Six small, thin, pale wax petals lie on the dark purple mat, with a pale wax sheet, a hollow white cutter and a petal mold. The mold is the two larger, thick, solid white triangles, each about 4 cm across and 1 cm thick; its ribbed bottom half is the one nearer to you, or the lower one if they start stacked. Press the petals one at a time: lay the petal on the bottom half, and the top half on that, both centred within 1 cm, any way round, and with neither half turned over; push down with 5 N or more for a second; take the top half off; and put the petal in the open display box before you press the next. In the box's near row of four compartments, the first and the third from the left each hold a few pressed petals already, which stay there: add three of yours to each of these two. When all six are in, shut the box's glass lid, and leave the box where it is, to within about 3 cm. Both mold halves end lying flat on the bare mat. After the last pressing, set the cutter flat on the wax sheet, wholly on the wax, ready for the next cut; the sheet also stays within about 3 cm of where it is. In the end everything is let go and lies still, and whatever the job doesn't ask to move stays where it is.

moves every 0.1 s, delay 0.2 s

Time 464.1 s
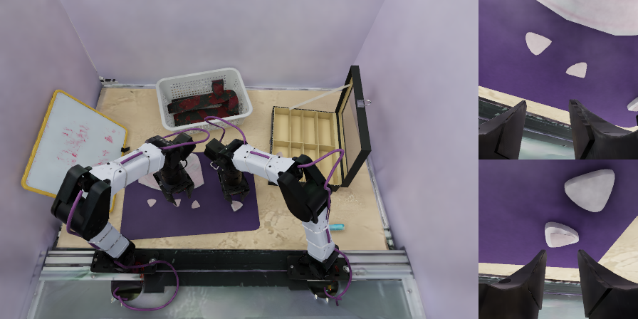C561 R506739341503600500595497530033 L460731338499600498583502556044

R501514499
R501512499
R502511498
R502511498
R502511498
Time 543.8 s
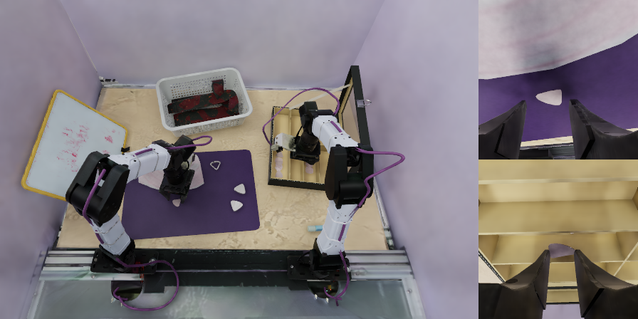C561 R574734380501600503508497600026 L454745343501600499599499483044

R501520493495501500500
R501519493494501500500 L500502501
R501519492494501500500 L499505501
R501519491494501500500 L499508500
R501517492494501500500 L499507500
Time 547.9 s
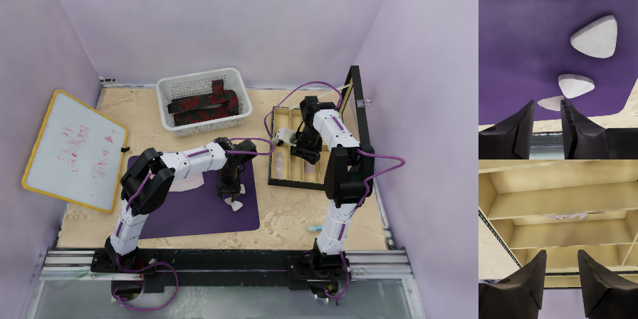C561 R573728378501600498521501598037 L502739342503600500600497502026

R449500495499532500500 L501493498500492504500
R461502496499531500500 L500488500501495502500
R472504497498530500500 L501487500502497501500
R484503498498525499500 L500487500
R490501501499520499500 L500487500
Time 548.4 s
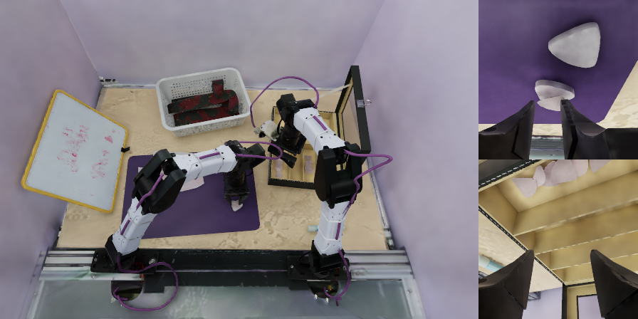C561 R556727376500600500548500587060 L506743341500600497599500512026

R493501501499513499500 L500487501
R494501501499508499500 L500489501
R494501502499505499500 L499492501
R495501503499504499500 L498494501
R495501503 L499495501
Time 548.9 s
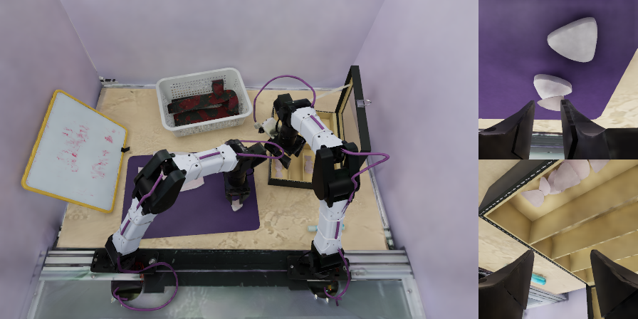C561 R554727375500600499563500577060 L506741341499600498599501513026

R496501502 L501495501
R498501500 L502495501
L501497501
hold
hold
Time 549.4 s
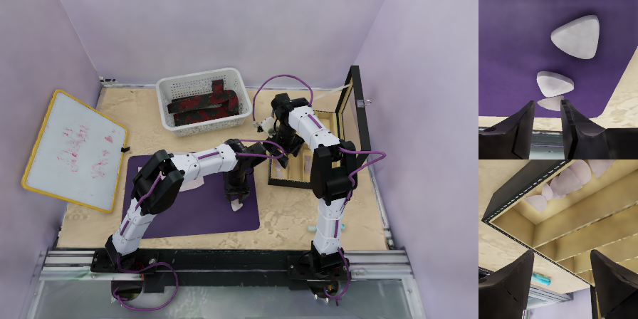C561 R552727375501600498566501575060 L506739341499600499599501513026

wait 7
L499506499
L498511498
L498513497
L497515497
L499512499
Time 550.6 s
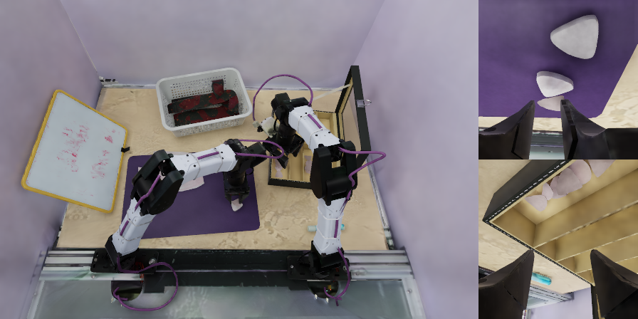C561 R552727375501600498566501575060 L506740341499600499599501513026

L500510499
L500509499
L499509498
L498509498
L497509498
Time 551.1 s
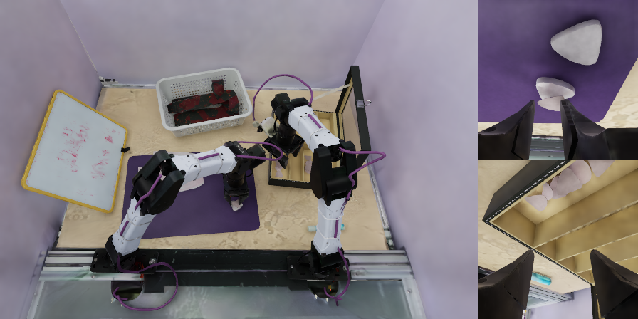C561 R552727375501600498566501575060 L506742341500600500599500513026

L497508497
L497508497
L497508497499500502514
L497507498499500502512
L498506498499500501510
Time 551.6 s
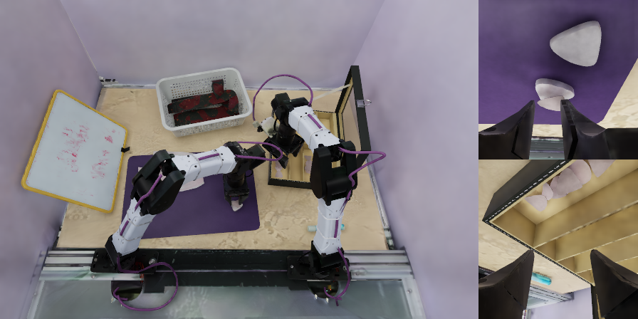C561 R552727375501600498566501575060 L506742341500600500599500513027

L499505499
L499505499
L500503500
L500497500
L500491499
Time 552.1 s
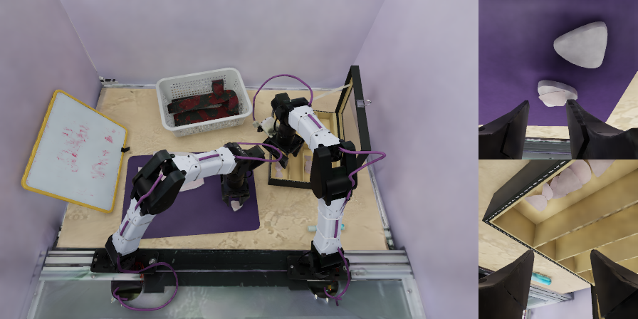C561 R552727375501600498566501575060 L505743340499600499599501513038

L500485500
L501479500
L498476502500504500500
L494476503500508500500
R494500497500502500500 L475477511500515500500
R487500495500504500500 L457476519500519500500
R473501489500509500500 L441476528500524499521
